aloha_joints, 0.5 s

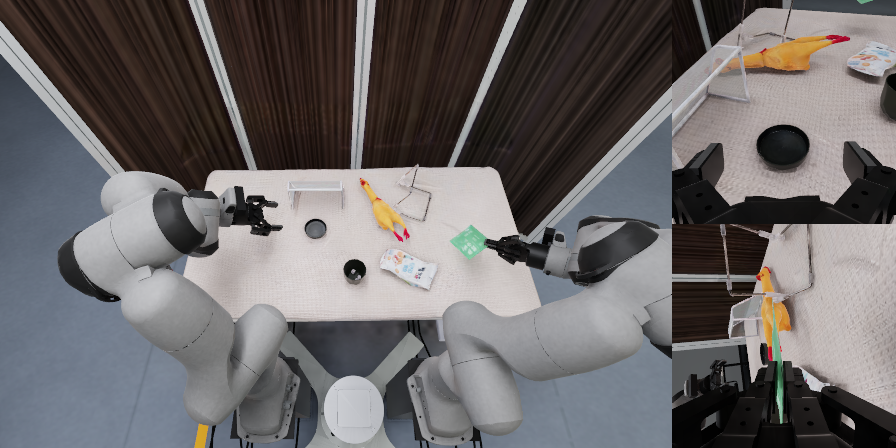R joints -83 23 29 -135 53 105 -107, 385 -435 142, 48 81 -34, -17 -29 -94, 5. L joints 57 18 -35 -136 -62 118 100, 483 247 149, 23 -86 -46, -97 -26 1, 85. Camera -126 37 1099, 52 2 -85, 1 -100 -1
[0.995, 0.322, -0.607, -2.368, -1.076, 2.064, 1.746, 1.00, -1.453, 0.396, 0.501, -2.352, 0.924, 1.841, -1.863, 0.06]

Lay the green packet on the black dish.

[0.995, 0.322, -0.607, -2.368, -1.076, 2.064, 1.746, 1.00, -1.372, 0.285, 0.590, -2.493, 1.097, 1.934, -1.888, 0.00]
